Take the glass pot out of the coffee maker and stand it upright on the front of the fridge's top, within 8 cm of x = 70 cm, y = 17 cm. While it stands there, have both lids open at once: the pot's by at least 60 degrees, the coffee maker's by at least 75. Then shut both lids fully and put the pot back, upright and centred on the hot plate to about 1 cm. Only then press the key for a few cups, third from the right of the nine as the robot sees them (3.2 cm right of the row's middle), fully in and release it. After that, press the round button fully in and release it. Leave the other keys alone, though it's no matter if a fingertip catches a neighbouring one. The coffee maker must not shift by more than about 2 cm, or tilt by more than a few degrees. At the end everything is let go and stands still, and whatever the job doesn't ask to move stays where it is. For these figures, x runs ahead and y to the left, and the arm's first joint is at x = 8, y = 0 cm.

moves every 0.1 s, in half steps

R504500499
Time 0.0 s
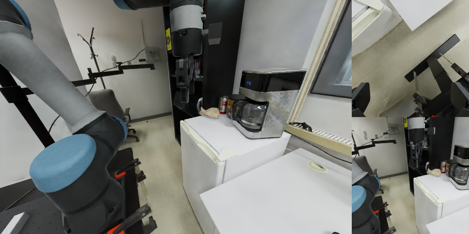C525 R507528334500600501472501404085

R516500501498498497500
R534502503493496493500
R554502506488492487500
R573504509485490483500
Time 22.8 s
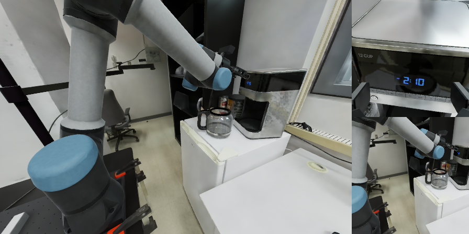C525 R585524405589544515517499401085

R547480510503530498500
R526488508500520497500
R512496506500510500500
R502502503
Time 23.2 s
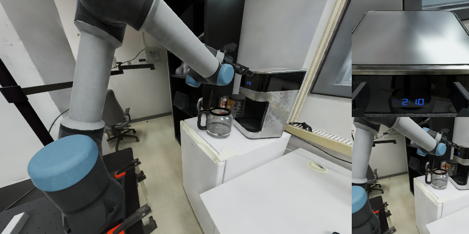C525 R592520406591542502502500400085

R501504502
hold
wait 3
R513502501
R523504501
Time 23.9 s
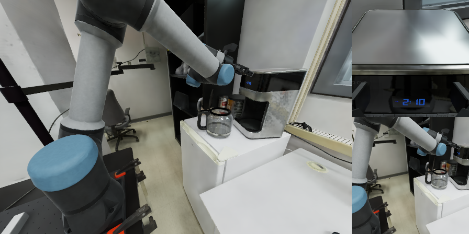C525 R593521406591542502502500400085

R526504501
R517504500
R512502499
R509502499
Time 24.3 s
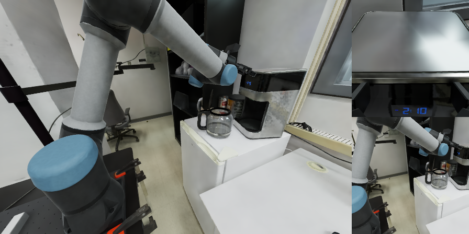C525 R596521407591542502502500400085

R507502500
R504498499
R503496498499500498500
R503492498
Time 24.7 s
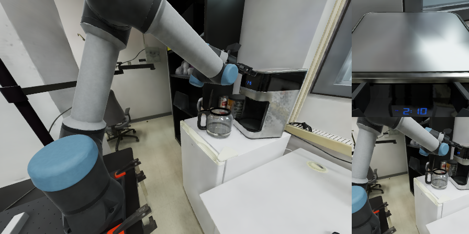C525 R596520407591542502502500400085

R502490499499500496500
R503482498499500496500
R503472498500500493500
R504466499501500492500
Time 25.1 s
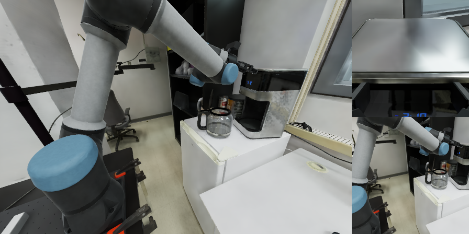C525 R597518407592539502502500400085

R503462498500500490500
R506460498501500487500
R506460498499500488500
R509460499501500487500
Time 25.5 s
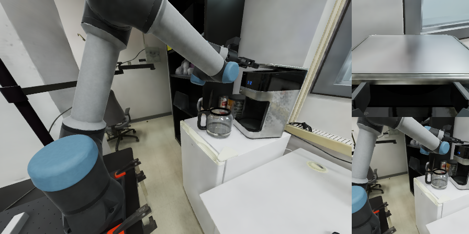C525 R598511407594533502502500400085

R509462499501500487500
R507468500501500487500
R509470499500500490500
R510472497500500490500
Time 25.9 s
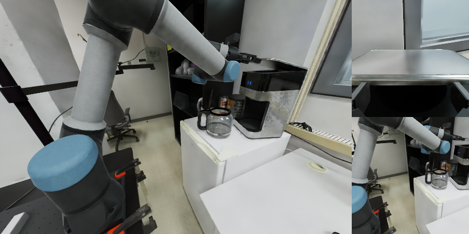C525 R599506407596526503503500400085

R513468498499500488500
R514468499501500487500
R512474499500500490500
R513476498500500490500
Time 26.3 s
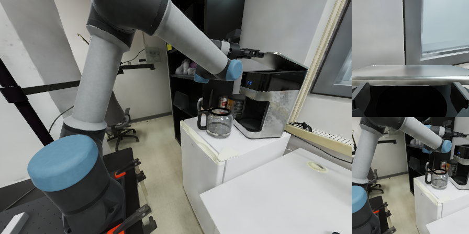C525 R601500407598519503503500400085

R514476499499500488500
R519472499499500488500
R519472499501500487500
R516476498500502490500
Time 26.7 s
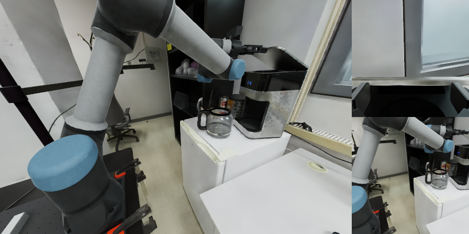C525 R604495407599512503503500400085

R517478500500502490500
R519478499499500491500
R522476499499500488500
R523476498499500488500
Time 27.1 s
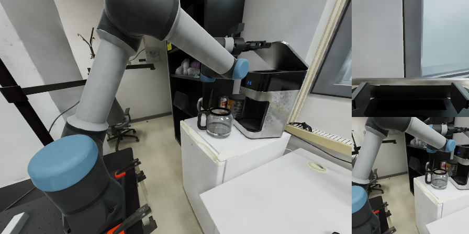C525 R607490407600505503503500400085

R522480499500500490500
R523484498500500493500
R526488498
R530488500
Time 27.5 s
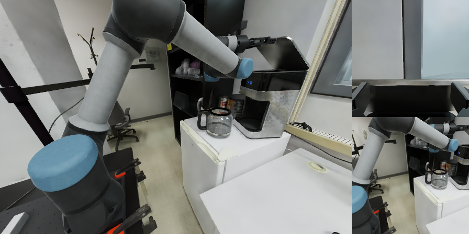C525 R611486407600501503503500400085

R529488499499500498500
R532488499
R532490499
R533490498
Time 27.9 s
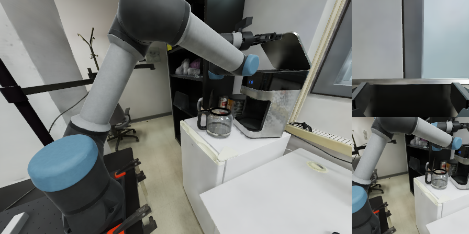C525 R616483407600499503503500400085

R532492499
R523496498
R524498500
R526496498
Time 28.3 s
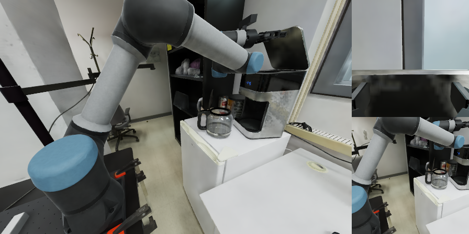C525 R619482407600500503503500400085

R534492500
R532490499
R529492499
R523494498
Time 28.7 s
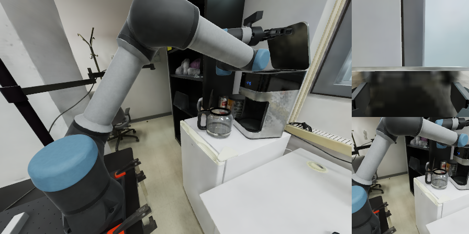C525 R625479408600500503503500400085

R523496498
R522496499
R522496499
R519498499
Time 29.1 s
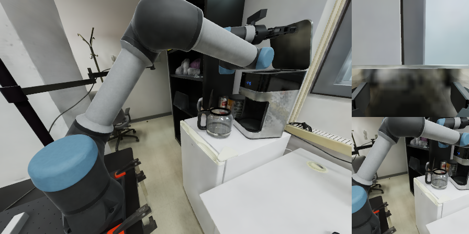C525 R628478408600500503503500400085

R516498498
R516498498
R513498498
R513498498
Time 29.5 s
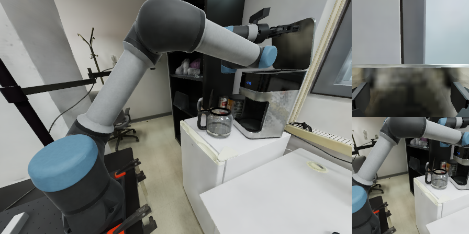C525 R631478408600500503503500400085

R512500499
R512500499
R510500497
R509500499
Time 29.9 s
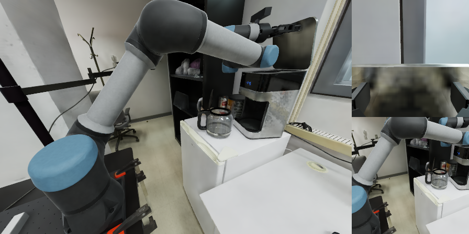C525 R632477408600500503503500400085

R509500499
R509500499
R509500499
R508500497
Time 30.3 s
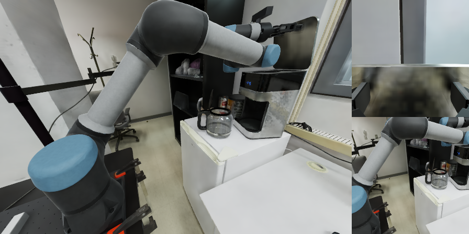C525 R633477408600500503503500400085

R506500498
R506500498
R507500500
R509500499
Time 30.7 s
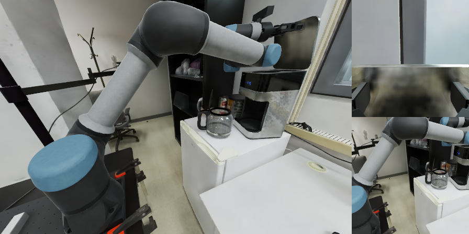C525 R634476408600500503503500400085

R509500499
R508500497
R506500498
R504502499
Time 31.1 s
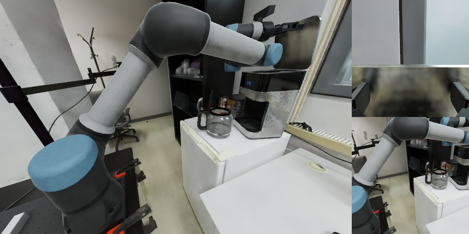C525 R635476408600500503503500400085

R504502499
hold
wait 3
R489506498
R477510499500500503500
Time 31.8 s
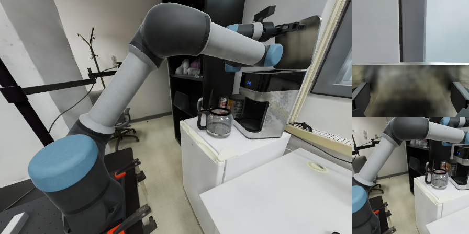C525 R635477407600500503503500400085

R467510499
R466506500501500504500
R464504499
R464504499
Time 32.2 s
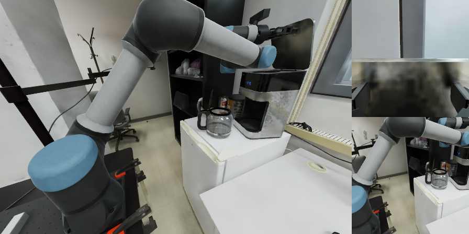C525 R630480407600503502502499400085

R463502500501500502500
R473500500
R474502502501500504500
R473506500
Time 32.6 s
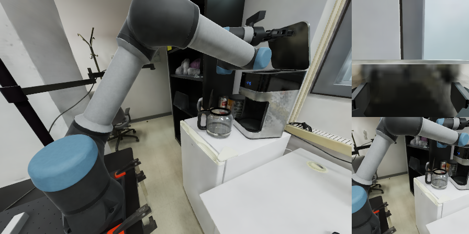C525 R625482407600505502502500400085

R467510499500500507500
R467510499502500506500
R467510499500500507500
R466510500502500506500
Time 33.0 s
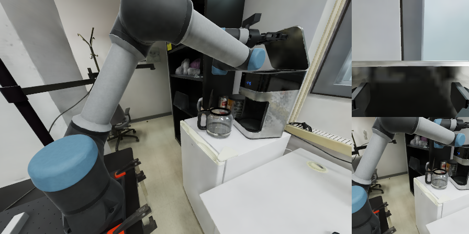C525 R620485407600509502502500400085

R466510500500500507500
R473506500
R474508499499500506500
R474512499500500507500
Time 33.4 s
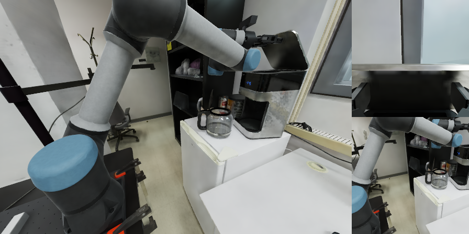C525 R616488407599514502502499400085

R470516500501500509500
R471516501500500507500
R471516501500500507500
R471516501500500507500
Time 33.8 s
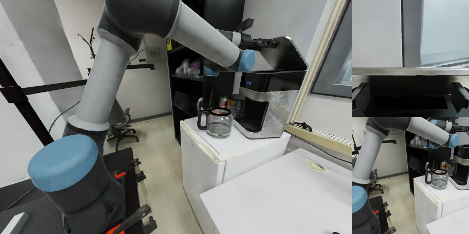C525 R612493407598519502502499400085

R470516500501500509500
R476512500502500506500
R477514499500498507500
R480516500500498507500
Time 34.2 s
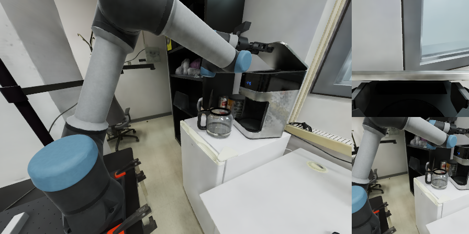C525 R609496407597523502502500400085

R477520499500500507500
R477520499500500507500
R477522499500500507500
R477522499501500509500
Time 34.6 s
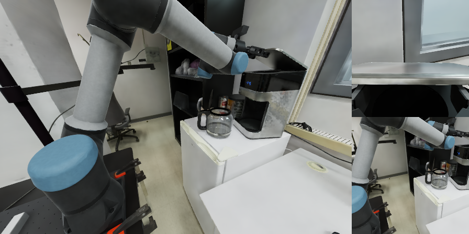C525 R606501407596529502503499400085

R477522499501500509500
R480514500500500507500
R483514500500500507500
R484518502500500507500
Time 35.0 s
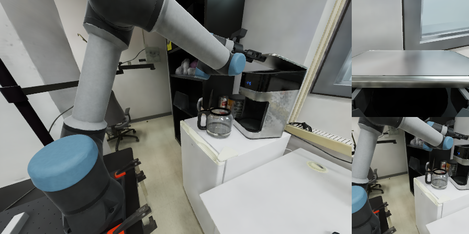C525 R603506407594534502502499400085

R483524500501500509500
R483526500500500507500
R483522500500500507500
R483522500500500507500
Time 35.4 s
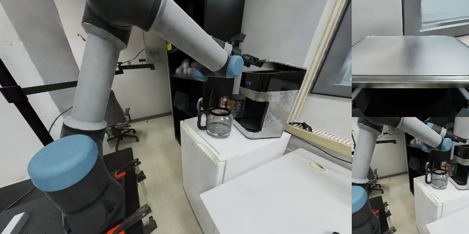C525 R601512406592539502502499400085

R487512499
R486510501501500504500
R486508501
R484512502501500504500
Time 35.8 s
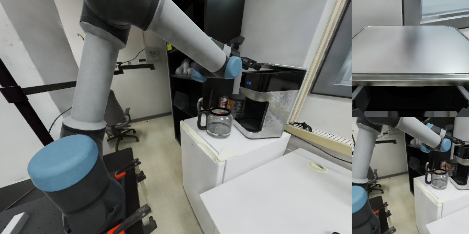C525 R599515406591542502502499400085

R486510501
R486508501
R487506499501498502500
R488504501
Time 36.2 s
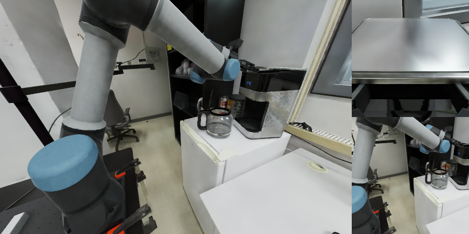C525 R597518406590544502502499400085

R491500501
R490500500
R492500499
R490502500
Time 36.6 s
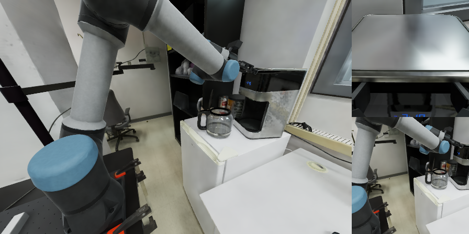C525 R596519406590544502503500400085

R491500501
R491500501
R493500500
R493502500
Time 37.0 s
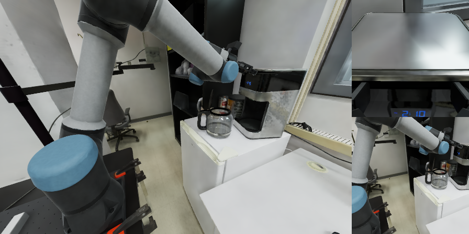C525 R596520406590544502503500400085

R493502500
R493502500
R493500500
R493498500
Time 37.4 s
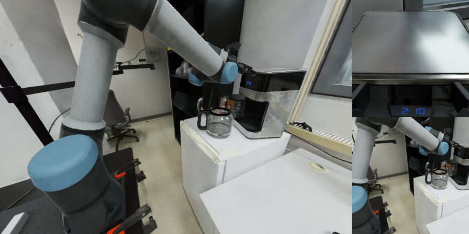C525 R595520406590544502503500400085

R491498501
R491498501
R490498500
R490496500
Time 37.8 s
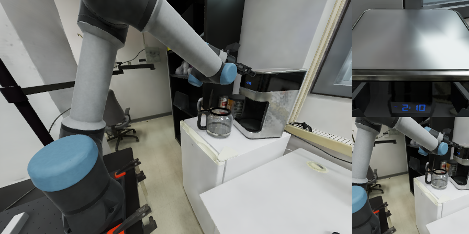C525 R594521406590544502503500400085

R490496500
R490496500
R490496500
R493494500
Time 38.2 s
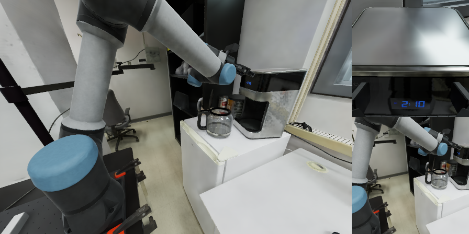C525 R593522406590544502503499400085

R496492501
R496492501
R496492501
R497494500
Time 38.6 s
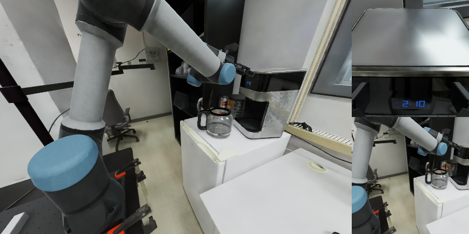C525 R593521406590544502503500400085

hold
hold
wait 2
R484506505501502502500
R442516515500508503500
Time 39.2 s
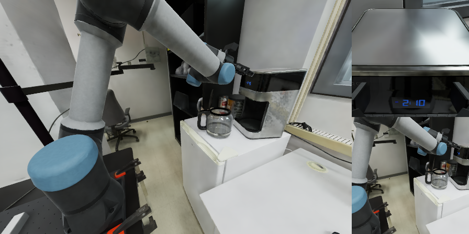C525 R591521407590544502502500400085

R386530526501516504500
R334538530500522500500
R303538522500524497500
R297532509497522492500
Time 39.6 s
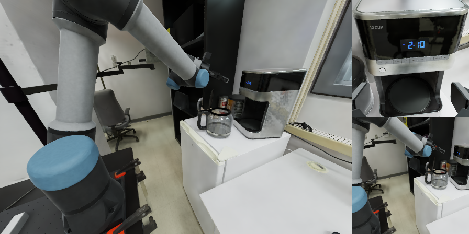C525 R567527411589544492491500400085

R312520496497518490500
R346510489498514487500
R399502490500508490500
R454500494499504496500
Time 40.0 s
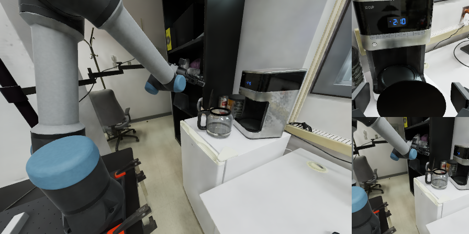C525 R537529409591538483481500402085

R489500498
hold
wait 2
R503512500
R507524500
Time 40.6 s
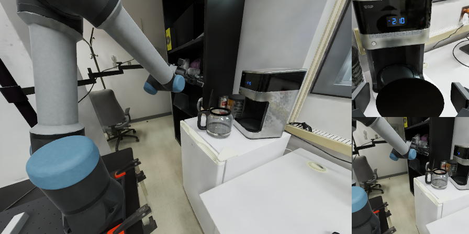C525 R536530409591538482481500402085

R509534499
R510536497
R509536499
R512538499
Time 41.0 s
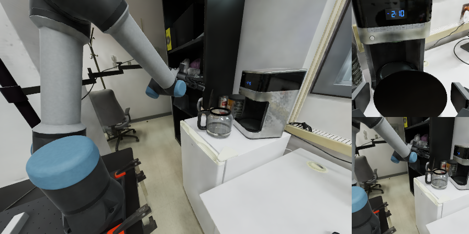C525 R538535409591537482481500402085

R512538499
R510538497
R506528498
R508530497
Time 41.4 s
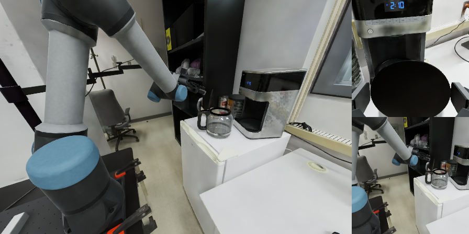C525 R539540409591537482481501402085

R510532497
R513540498
R512538499
R510538497
